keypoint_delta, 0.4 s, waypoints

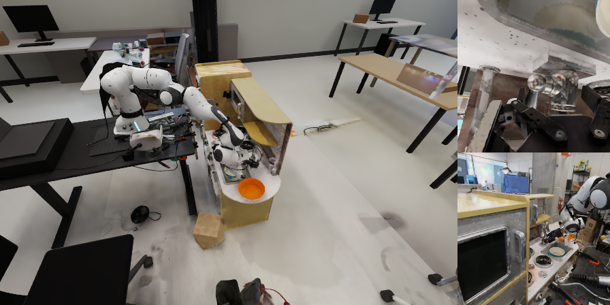R 167 952 965, 65 61 46, -64 12 76, 87. Camera 999, 0 67 74, 100 0 0

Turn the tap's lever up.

R473491501506489514487502506
